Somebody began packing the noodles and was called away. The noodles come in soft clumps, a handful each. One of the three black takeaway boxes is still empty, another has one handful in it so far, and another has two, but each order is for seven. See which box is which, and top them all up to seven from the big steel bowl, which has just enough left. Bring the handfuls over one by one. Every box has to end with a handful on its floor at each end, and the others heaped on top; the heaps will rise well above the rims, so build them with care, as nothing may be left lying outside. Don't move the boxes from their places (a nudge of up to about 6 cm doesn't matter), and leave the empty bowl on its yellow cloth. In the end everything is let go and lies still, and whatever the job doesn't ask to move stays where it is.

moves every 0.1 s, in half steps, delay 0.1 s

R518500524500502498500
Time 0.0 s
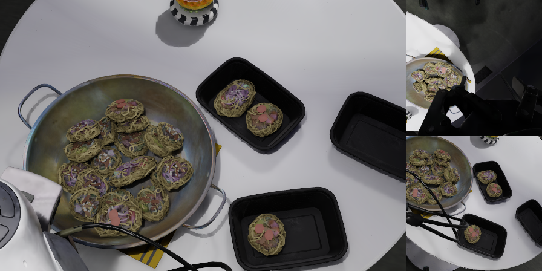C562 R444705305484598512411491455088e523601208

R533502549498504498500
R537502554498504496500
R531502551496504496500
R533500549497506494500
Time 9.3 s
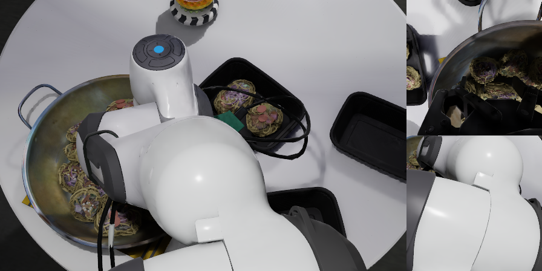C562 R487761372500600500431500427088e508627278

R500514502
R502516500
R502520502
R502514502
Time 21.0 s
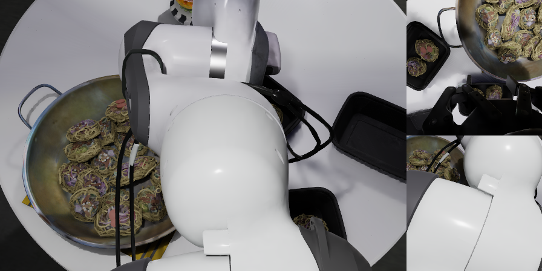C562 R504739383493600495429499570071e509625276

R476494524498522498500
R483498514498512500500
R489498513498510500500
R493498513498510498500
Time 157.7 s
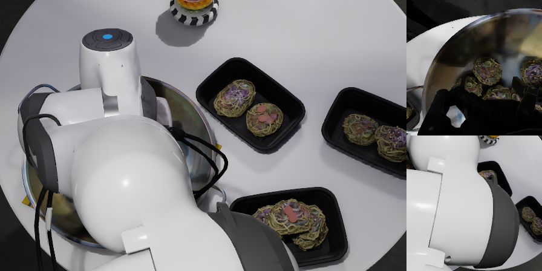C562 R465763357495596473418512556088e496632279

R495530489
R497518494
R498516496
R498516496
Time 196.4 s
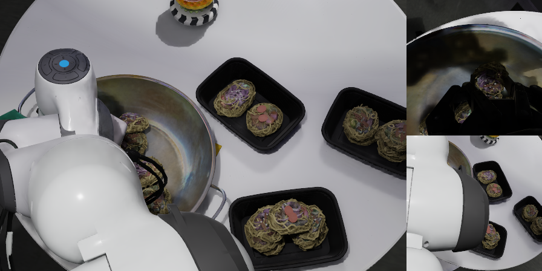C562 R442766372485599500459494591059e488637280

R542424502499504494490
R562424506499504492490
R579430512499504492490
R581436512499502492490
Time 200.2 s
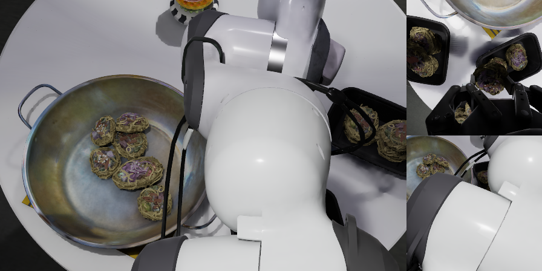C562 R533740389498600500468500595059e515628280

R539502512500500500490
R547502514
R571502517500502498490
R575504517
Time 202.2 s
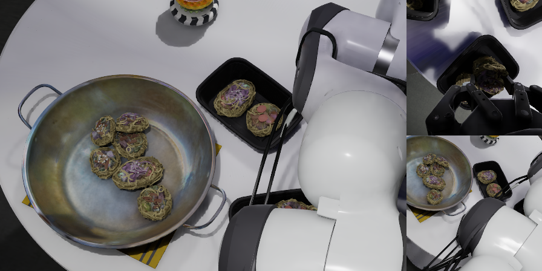C562 R577755397501600499471501596059e533651293

R500522502
R500516504
R500512504
R500514504
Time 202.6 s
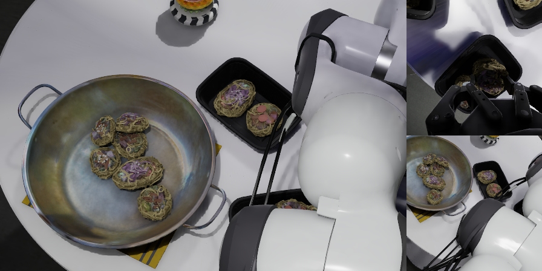C562 R577758397501600499471501596059e533652293

R500518504
R502518504
R502508504
R500504504
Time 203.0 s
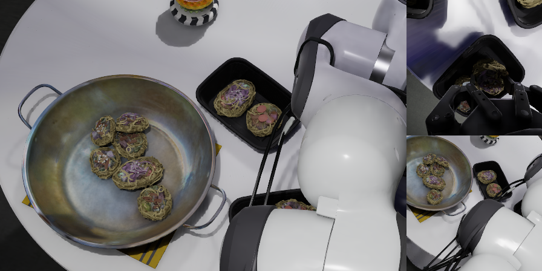C562 R577761397501600499471501596059e533653294

hold
hold
hold
hold
R502500502502498500514
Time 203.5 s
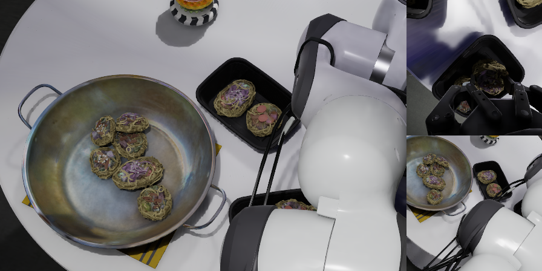C562 R577762397500600499471501596059e533654294

R500500502500500500513
R500500500500500500513
R498500498500500500507
R500480500
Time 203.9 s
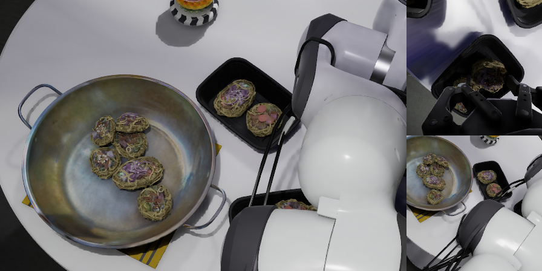C562 R577762398500600500471501596072e533653294

R500460500
R494432495
R489422489498498500500
R465438483498490500500
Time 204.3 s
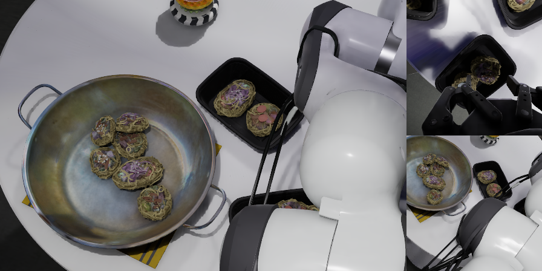C562 R576752398500600500470500596072e532649292

R448460477498480500500
R438474474498478498500
R438482476500476498500
R436490474500474498500
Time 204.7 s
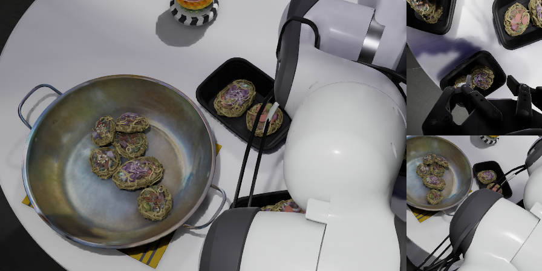C562 R565743394500600499458501591072e528639287

R444500477500476500500
R444500477500474498500
R442496476500470500500
R452496479500478498500
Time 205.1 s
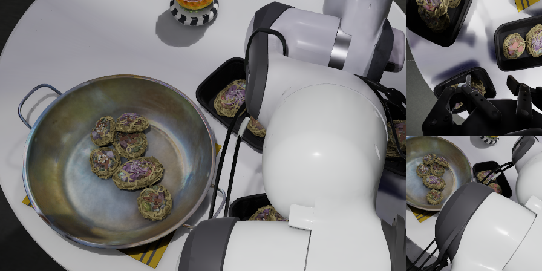C562 R553742390500600499440501580072e523632283

R452498479500476498500
R448498477498470498500
R458498482500478500500
R458496482500478500500
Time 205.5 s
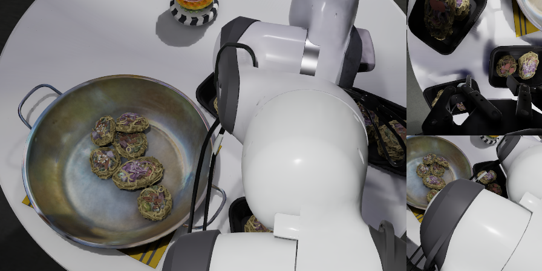C562 R541741386501600499426502567072e520627279

R454498480500468500500
R458498482500478500500
R455496484500478498500
R456498480498468498500
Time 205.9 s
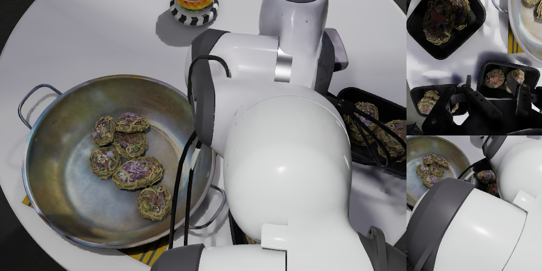C562 R532741382501600499415501553072e517623276

R432498475498464500500
R428494473500464500500
R467498483500480500500
R467500485500480500500
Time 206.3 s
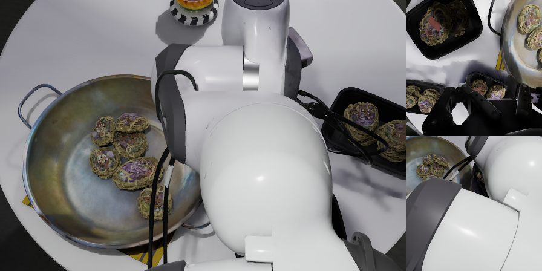C562 R519740378501600498405502531072e515621272

R454500482500470500500
R453498484500478500500
R458496482500480498500
R456496482498472498500
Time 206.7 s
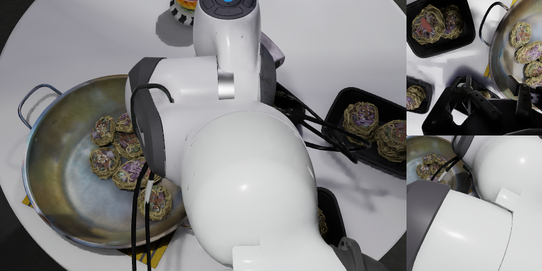C562 R510740375501600498401502514072e513619270

R457498484498480500500
R460496482500484500500
R465498483500478500500
R446498477500476500500
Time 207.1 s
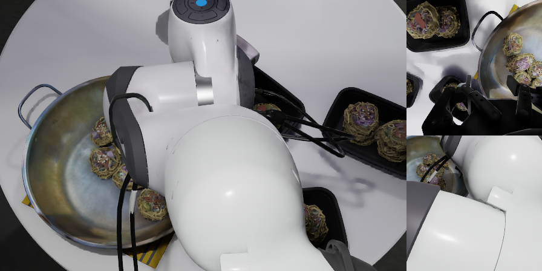C562 R503739372502600498400502500072e512618269

R444496481500478500500
R459496484500482500500
R463498484498484500500
R463500484498486498500
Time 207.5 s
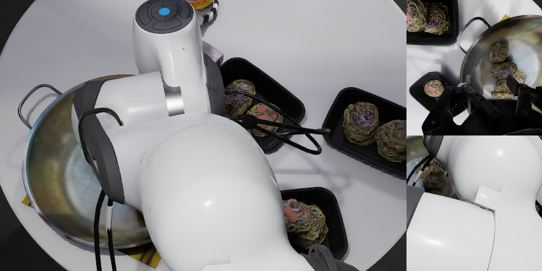C562 R492739369501600498401501484072e510616266

R467498487500488498500
R483498492500494500500
R487498493500496500500
R487500493500494500500
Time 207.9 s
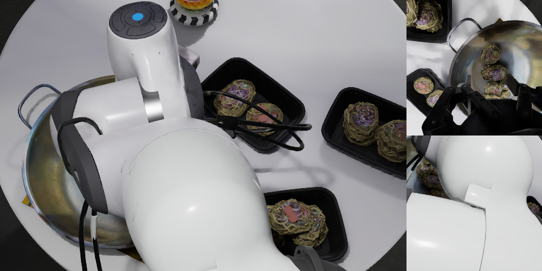C562 R485738366502600497403501476072e508616266

R481500490
R489498493
R492498495500498500500
R490500495500496500500
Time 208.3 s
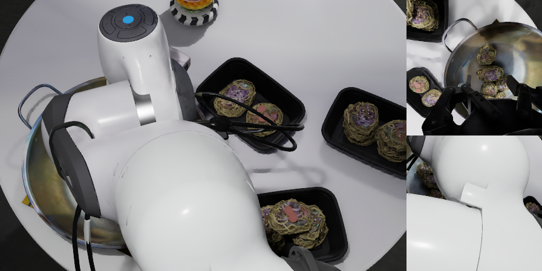C562 R482738365502600497404501473072e507616265

R487500493
R488500495500496498500
R494498497
hold
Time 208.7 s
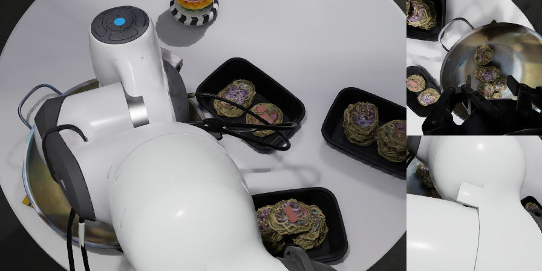C562 R479738364502600497404501471072e507616265

hold
hold
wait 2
R501530494496492498516
R499560490492484495516
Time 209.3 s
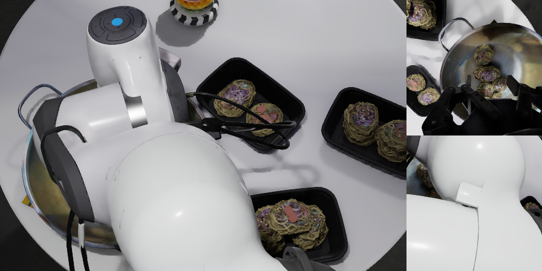C562 R479738364503600497405502469073e506616265

R497554494494490495514
R496544502496488496500
R500540496493480493500
R501560490489478493500
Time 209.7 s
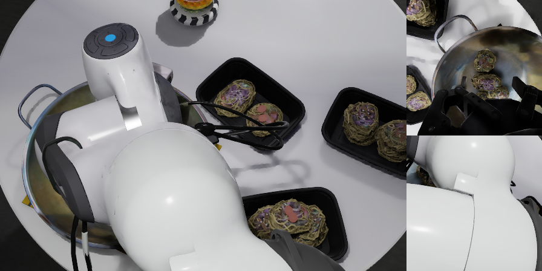C562 R479749362507599493409504459088e505620270

R498566496490482495500
R502550498494486497500
R502542498494490497500
R502542498
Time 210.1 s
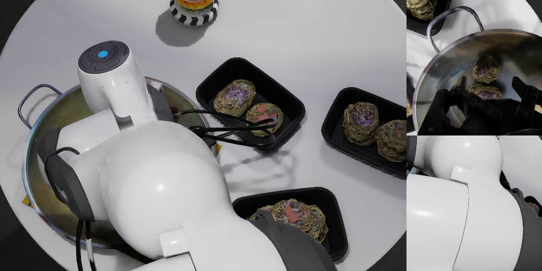C562 R480761360512598487415504448088e503626276

R502540500
R502522500
R502518498
R500518498
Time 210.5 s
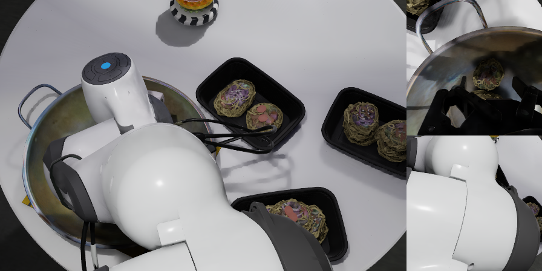C562 R480767359513598486415503447088e502630279

R502524498
R502518500
R502512500
R500512500
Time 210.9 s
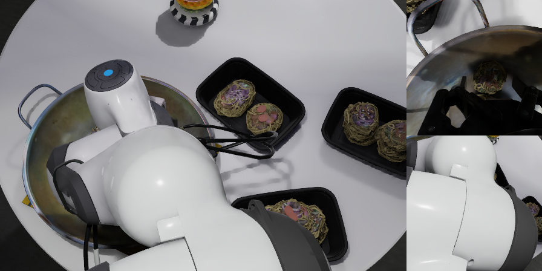C562 R481770359513598486415503447088e502631280

R502516500
R502518500
R502510500
R500504500
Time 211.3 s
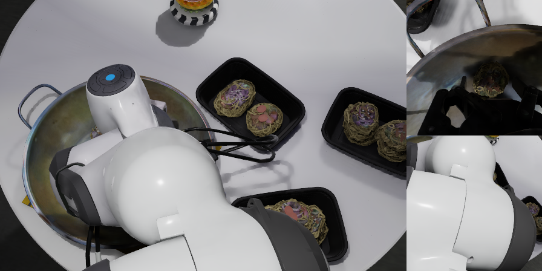C562 R481773358513598486415503447088e502632281

hold
hold
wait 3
R500500500502500500460
R500500500502500500460
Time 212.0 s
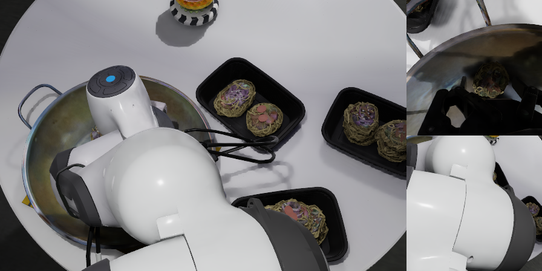C562 R481773359513598487415503447086e502632281

R500500500500500500460
R500500502500500500460
R500500502500500500460
R498500502500500500460
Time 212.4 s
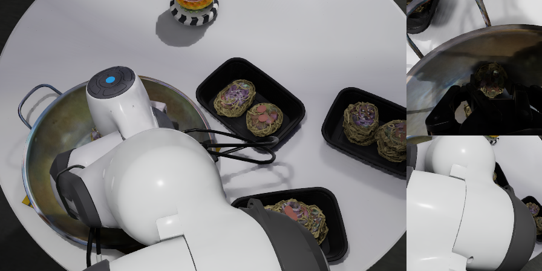C562 R481773358513598487416504447058e502632281

R498498502500500500460
R498496502500500500460
R498486502500500500460
R498476502
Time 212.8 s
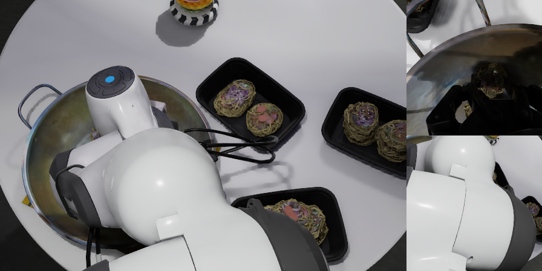C562 R481773359513598487416504447056e502631281

R496460504
R494452503
R499436506500500504490
R505424507502498504490
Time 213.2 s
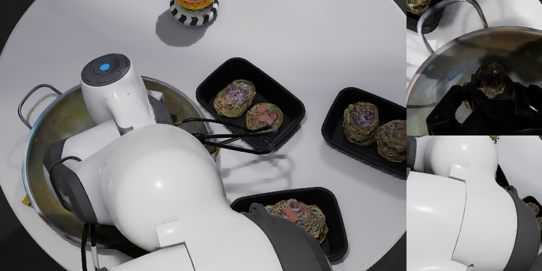C562 R480766360513598487416504447056e502629279

R531410511507496509490
R547408511511496511490
R563412514511496513490
R563414516509496511490
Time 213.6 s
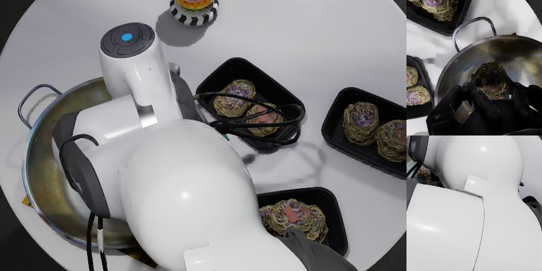C562 R488747363507600494417503445056e508619270

R529452507503496506490
R504486496
R488510495
R496504502
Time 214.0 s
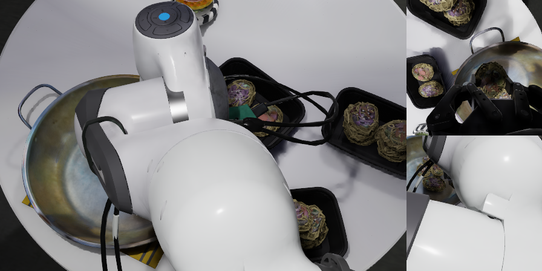C562 R493738365504600496418501443056e512615264

R502496500
R500496498
hold
hold
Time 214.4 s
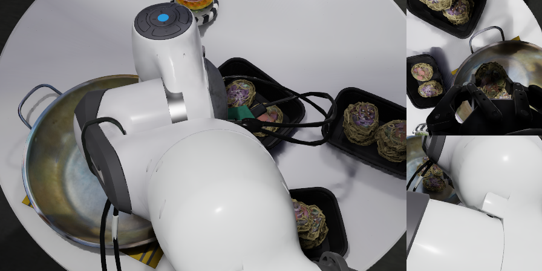C562 R493738365504600496418501443056e512615265

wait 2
R529500509
R559500518
R564500522
R554502521502498500490
R550502521
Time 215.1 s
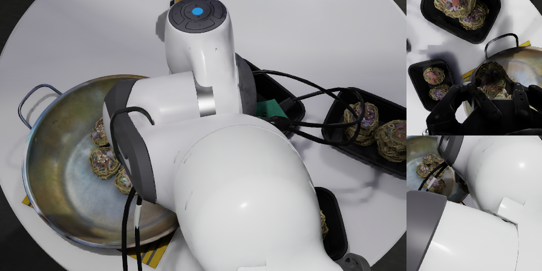C562 R504738368504600497418501443056e515615266

R568500523
R547500516
R539502516500498502490
R544500518
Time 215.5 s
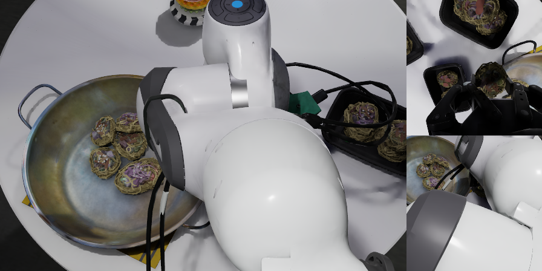C562 R515738371504600498418502443056e517616267

R574500525502498502490
R549502517
R535502515
R544500520502498500490
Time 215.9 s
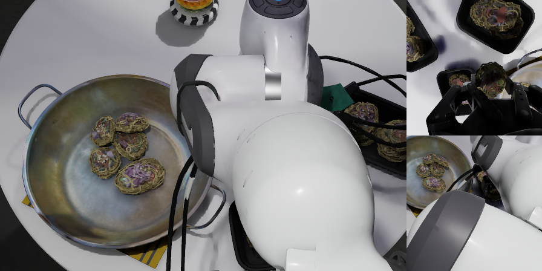C562 R526738374503600498419501441056e521618269

R574500525502496502490
R551502517
R537502516
R542500520502498500490
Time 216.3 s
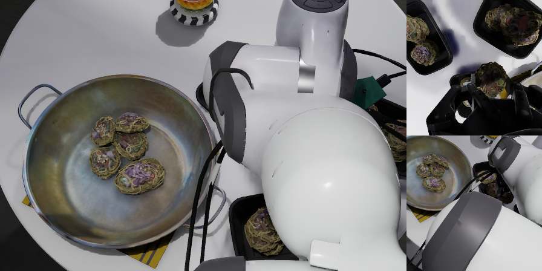C562 R538738377502600500420501440056e524620271

R572500523
R549502515
R535500517500498502490
R542500520
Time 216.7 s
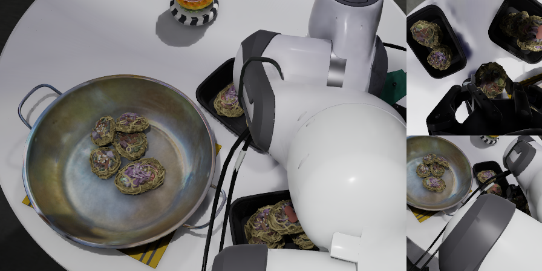C562 R548738381502600501421502439056e529623274

R564500522502498502490
R568504521
R556500523502498500490
R542500518
